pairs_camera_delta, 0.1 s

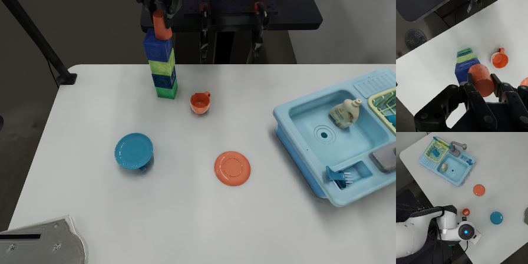R -82 -253 482, 3 47 88, 88 41 -25, 34. Camera 558, 0 -46 -89

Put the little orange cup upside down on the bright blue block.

position x=-15 y=+6 z=-7 rotation rx=+0.0 ry=-1.4 rz=+1.3 grip=-34
